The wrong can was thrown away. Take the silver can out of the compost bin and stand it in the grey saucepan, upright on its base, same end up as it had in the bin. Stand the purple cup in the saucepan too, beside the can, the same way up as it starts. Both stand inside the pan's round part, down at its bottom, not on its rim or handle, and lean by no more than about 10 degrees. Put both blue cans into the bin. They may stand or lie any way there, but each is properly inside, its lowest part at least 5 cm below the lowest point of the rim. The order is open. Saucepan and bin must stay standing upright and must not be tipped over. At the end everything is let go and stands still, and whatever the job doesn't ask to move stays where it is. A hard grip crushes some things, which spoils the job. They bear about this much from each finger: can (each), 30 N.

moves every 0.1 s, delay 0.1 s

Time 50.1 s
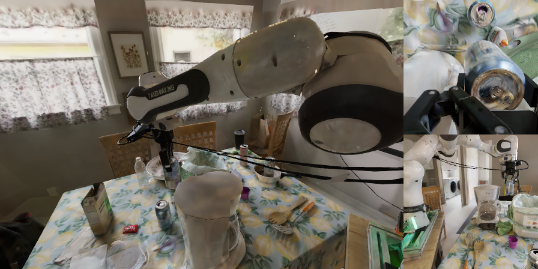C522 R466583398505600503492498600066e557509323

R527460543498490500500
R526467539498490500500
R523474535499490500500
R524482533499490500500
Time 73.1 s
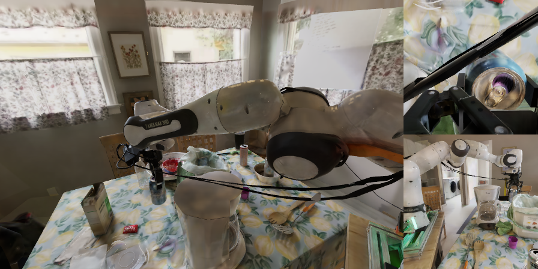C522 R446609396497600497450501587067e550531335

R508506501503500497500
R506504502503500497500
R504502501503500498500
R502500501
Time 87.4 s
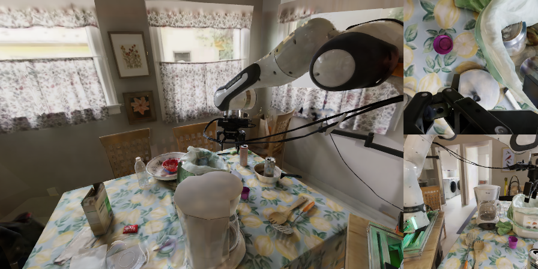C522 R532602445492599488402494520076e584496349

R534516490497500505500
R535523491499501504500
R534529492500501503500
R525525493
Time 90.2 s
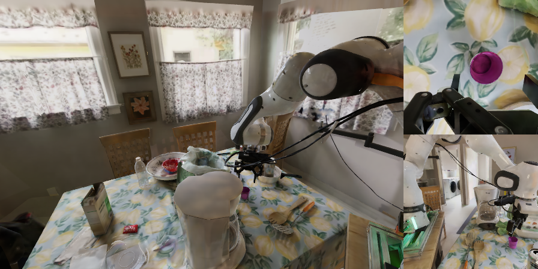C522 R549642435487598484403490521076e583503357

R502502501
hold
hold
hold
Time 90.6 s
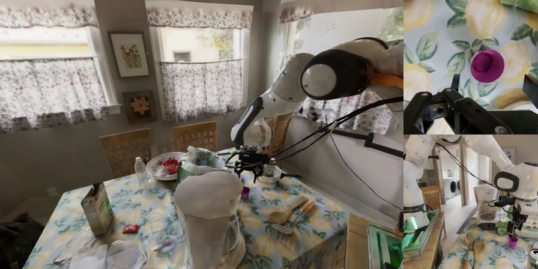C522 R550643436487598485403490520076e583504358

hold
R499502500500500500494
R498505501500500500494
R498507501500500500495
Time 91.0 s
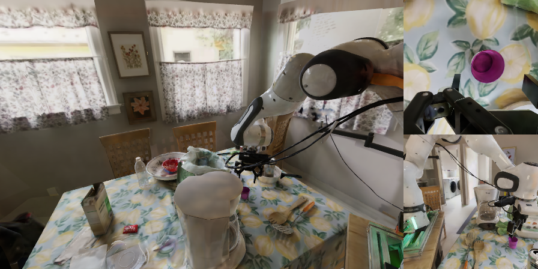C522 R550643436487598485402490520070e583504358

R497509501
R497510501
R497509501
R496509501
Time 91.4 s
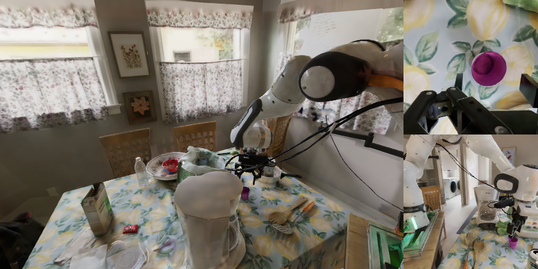C522 R550645435488598485402491519070e583505358

R496509501
R495509502
R495509502
R495510502
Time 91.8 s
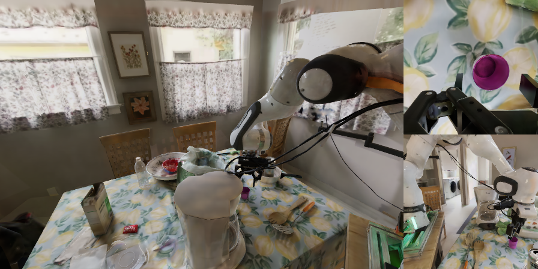C522 R550648434489598485402492519070e582506359

R495509503
R494509503
R494510503
R493507504
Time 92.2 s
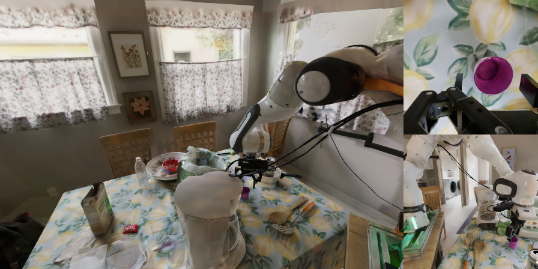C522 R550651434489598485402492519070e581507360

R493508504
R493508504
R492508504500502502500
R492510504500502502500
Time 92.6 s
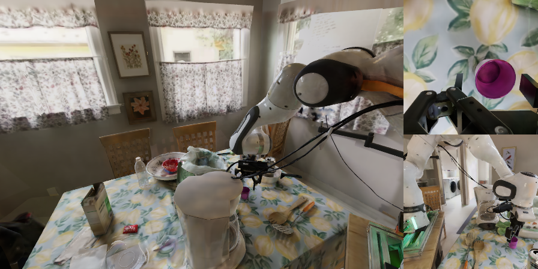C522 R550653433490598485402493519070e581508360

R492510504500502503500
R492510505500502503500
R493510504
R494510503
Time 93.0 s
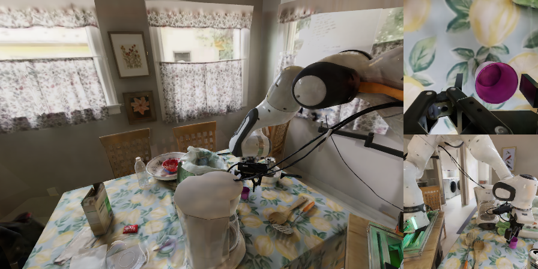C522 R549655433490598485402493520070e580509361

R494510502
R494507503
R494504504
R494502505
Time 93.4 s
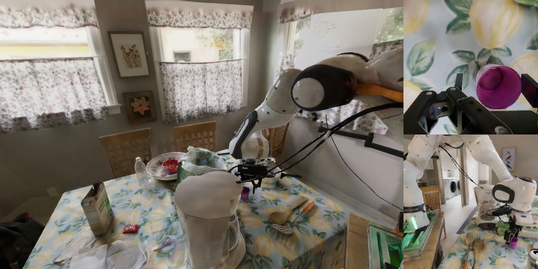C522 R549657432490598485402493520070e580511361

R494501505
R494501505
R495501504
R497501503
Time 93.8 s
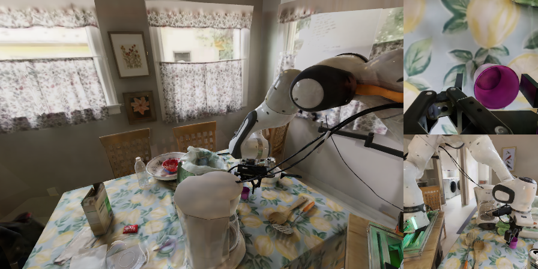C522 R548657433488598485403491521070e580511361

R499501501
hold
hold
hold
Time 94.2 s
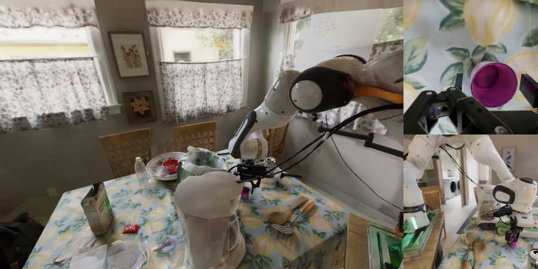C522 R548658433487598485403490520070e579512362

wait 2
R500499499499500500466
R500499499499500500466
R500499499499500500469
R500499499499500500479
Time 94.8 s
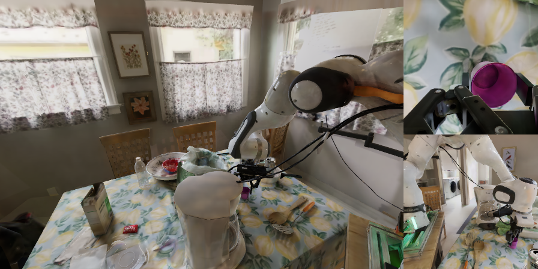C522 R547658433487598485403490520051e579512362

R501499499499500500486
R501499499500500499486
R501499500500500499486
hold
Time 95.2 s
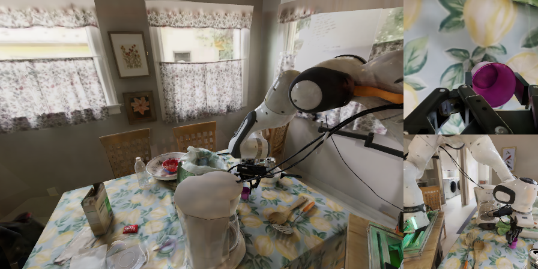C522 R547658433487598484403490520051e580512362

R502492503
R504484506
R508472514
R512461519
R517453529
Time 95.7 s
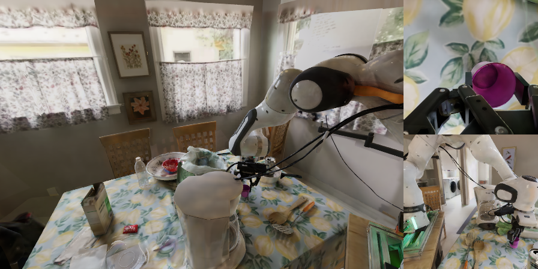C522 R548654436486598484403490521051e580511362

R520449537
R521456540
R521465541
R520474538
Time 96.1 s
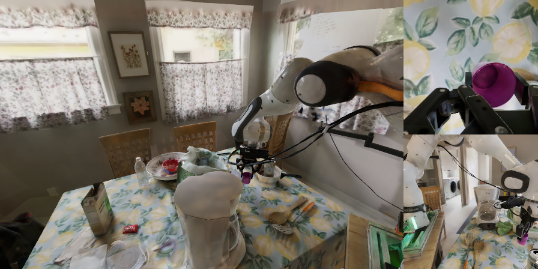C522 R554639449486598485403489520051e585508363

R519481538
R518485540499499497490
R516490540499499497490
R512496531499499496490
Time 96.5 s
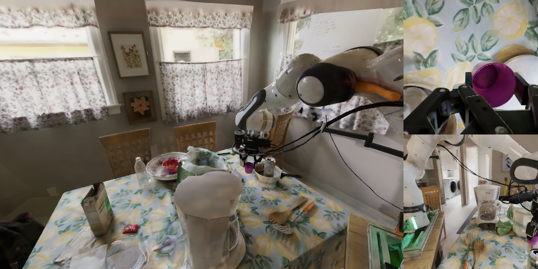C522 R559632459485597484403488521051e588510366

R511500528500499496490
R510501525500499496490
R509501523500499497490
R510500522500499497490
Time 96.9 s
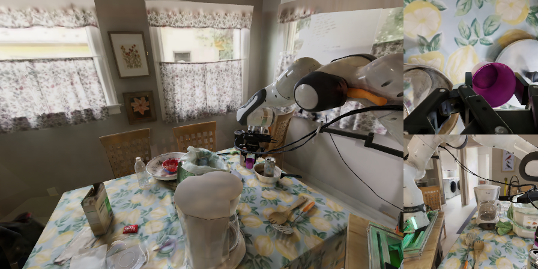C522 R561630466485597483403489521051e590514370

R509500519500499497490
R509501516500499497490
R508502514501499497490
R507503513501499497490
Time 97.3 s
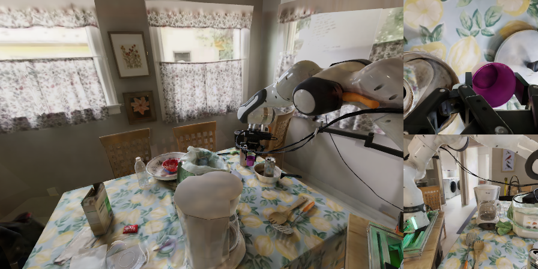C522 R564629470485597483403489521051e591517373

R507503512501499497490
R508503512500499497490
R507503510500499497490
R506503508500499497490
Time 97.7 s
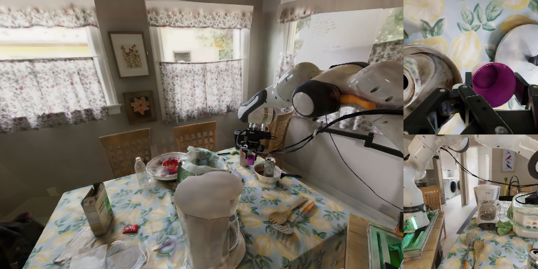C522 R565629472485597483403489521051e591518374

R504503506501499497490
R503503504501499497490
R503503503501499497490
R503503503501499497490
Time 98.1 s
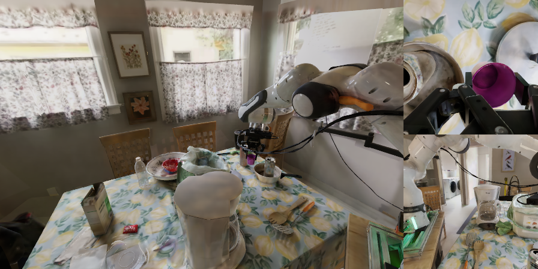C522 R565630473485597483403489521051e592519374

R502503503
R500502503
R500501502
hold
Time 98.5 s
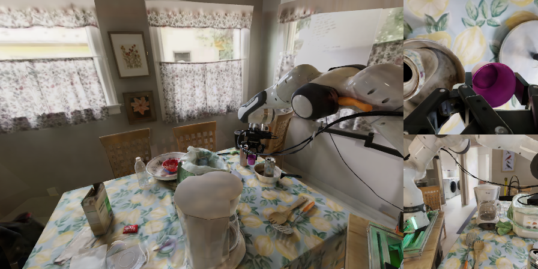C522 R566630474488598484402491519051e591520375

hold
hold
hold
R504501508
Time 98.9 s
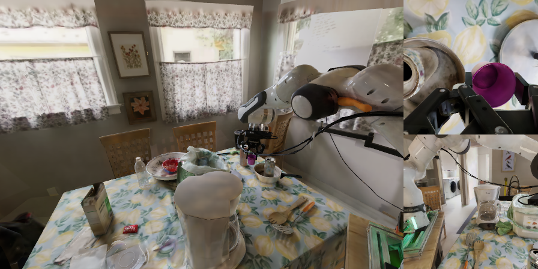C522 R566630474488598484402491520051e591520375

R510501516
R517503522
R523505524
R527508523
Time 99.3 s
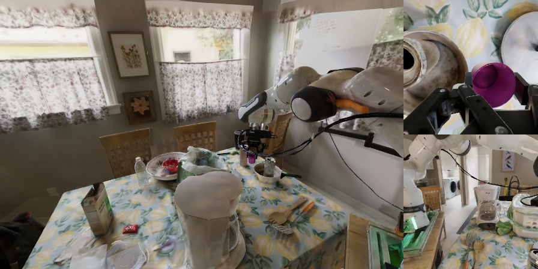C522 R569630479488598485403491521051e593523377

R529510521
R529511517
R529512513499497501490
R528514508499496502490
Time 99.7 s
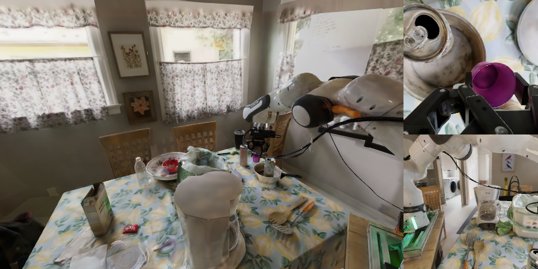C522 R578634484489598485403492523051e597529381

R528516504499496502490
R525520500499497502490
R523522499499497502490
R518526499500497503490
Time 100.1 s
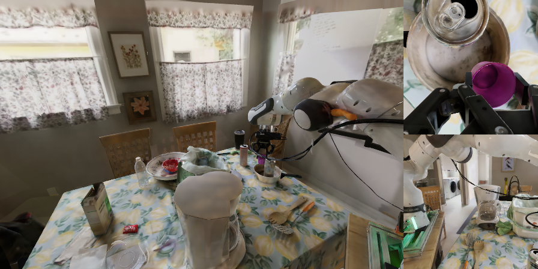C522 R587639485489598484403493523051e600532383

R514528499501497503490
R509529500502497503490
R505527500502498504490
R501520500502498504490
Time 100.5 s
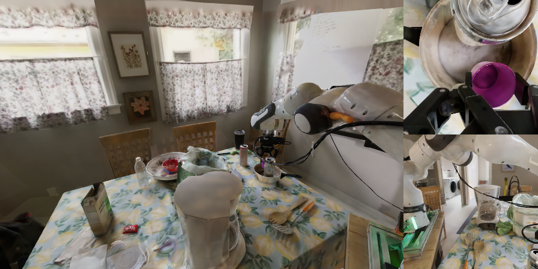C522 R592646484491598483403495522051e601535384

R499516500502498505490
R498513500502499505490
R497512501502499505490
R497510500501499505490
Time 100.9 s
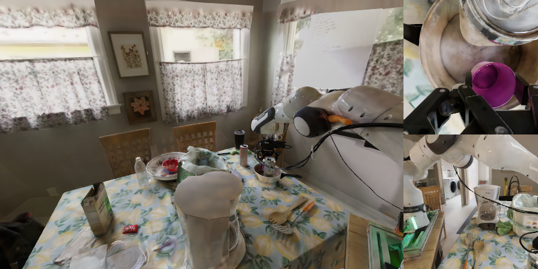C522 R593652484492598483402495521051e601538385

R497510500501499505490
R496510500501499505490
R496510501502499505490
R496511501502499506490
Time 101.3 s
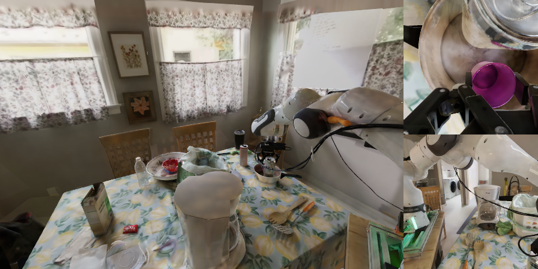C522 R594654483492598483402496521051e601539385

R496508501502499506490
R496506501502499505490
R497503502502499505490
R496501502502499505490
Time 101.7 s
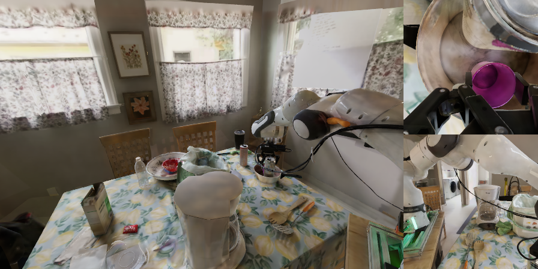C522 R594656483492598483402495521051e601540386

R496501501502499505490
R496501501502498505490
R497501500501499504490
R499501498500499503490
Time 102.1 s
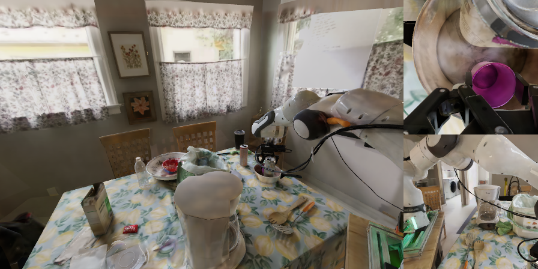C522 R593657484489598484402492520051e602540386

R499500498
R499499498
R499498499
R499498499
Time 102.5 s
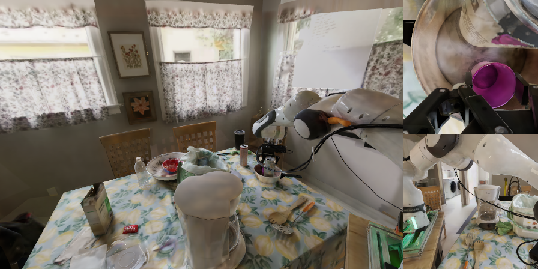C522 R593657484487598484402491520051e602540386

R500498499
R500498499
R500498499
R500498499
R500498499
R500498499
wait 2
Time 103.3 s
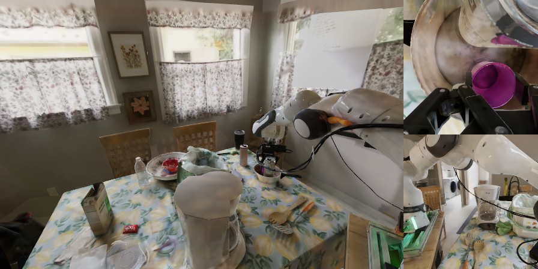C522 R593656484487598484402490520051e602540386

hold
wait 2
R500500499500500500514
R500500499500500500512
R500500499500500500512
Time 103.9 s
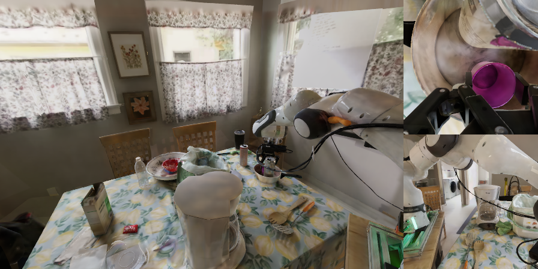C522 R593656483487598484402490520058e602540386

hold
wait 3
R501494502
R502487503
R503477505
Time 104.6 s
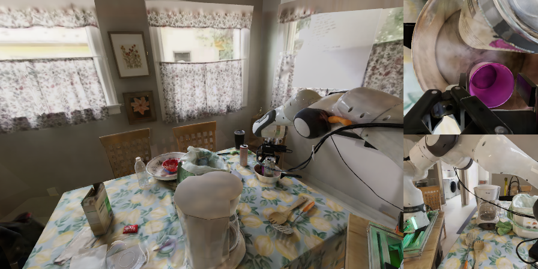C522 R592656483487598484403490520063e602539385

R505471505
R507458505
R509449505
R510439506
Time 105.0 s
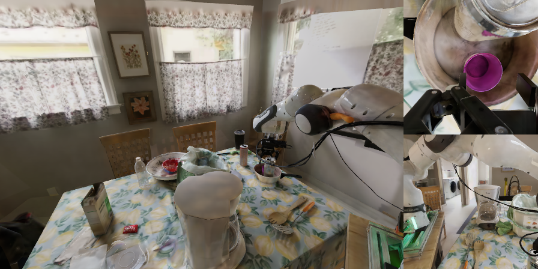C522 R592646486485598486403488520063e603534384

R510433508498500498500
R510440508498500497500
R509448508498501497500
R508469506497501497500
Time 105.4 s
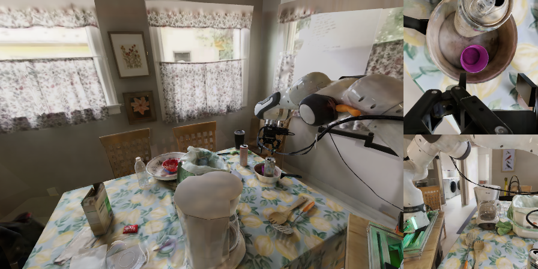C522 R593629488485598486403487519063e604528383

R507486504497501497500
R507498503498501496500
R507504502498502496500
R506504502498502496500
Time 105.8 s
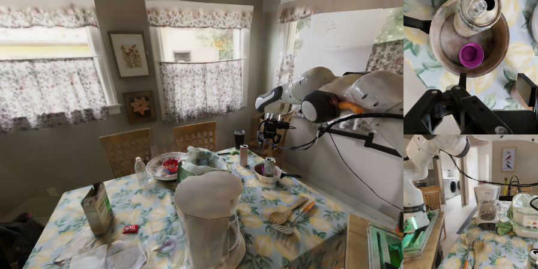C522 R593622489484598486403487519063e605526382

R506504502498502496500
R505503504499501497500
R503500506
R501498506
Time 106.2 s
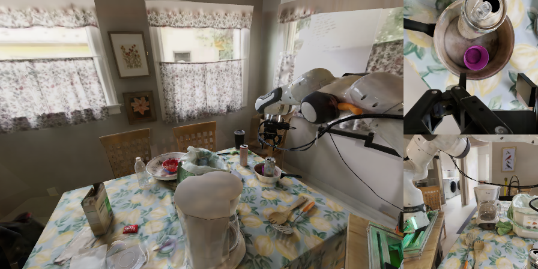C522 R595624488486598484403490520063e605527383

R500497505
R500498503
hold
hold
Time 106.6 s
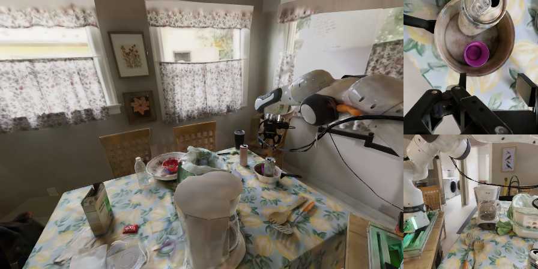C522 R595623490487598485403490520063e605528383

hold
hold
hold
hold
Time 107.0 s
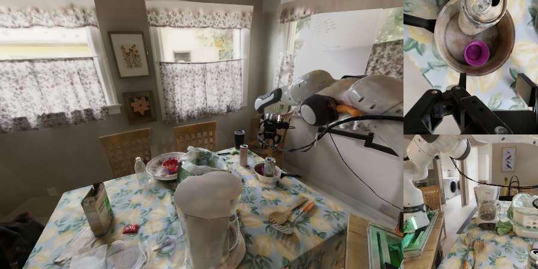C522 R595623490487598485403491520063e605529383

hold
hold
hold
hold
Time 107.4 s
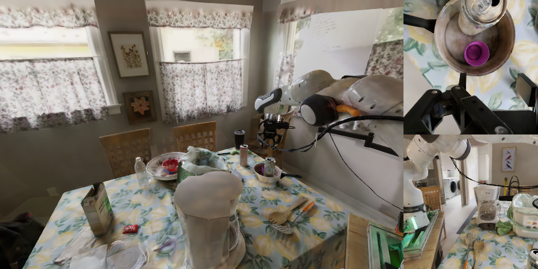C522 R595623490487598485403491520063e605529383

hold
hold
hold
hold
